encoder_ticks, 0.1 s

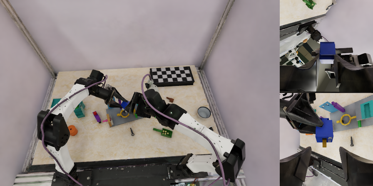R joints 46 71 69 -32 6 52, 257 -33 274, 63 51 -58, 7 -78 -62, 70. L joints -21 109 96 -57 57 -63, 311 16 245, -14 -85 -51, 59 -49 65, 33. Camera -131 -43 983, 56 -3 -83, -6 -100 0
2568,2857,2828,1683,2120,2643,70,1810,3291,3140,1399,2697,1327,33

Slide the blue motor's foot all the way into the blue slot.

2568,2857,2828,1683,2120,2643,70,1808,3289,3142,1408,2705,1326,0
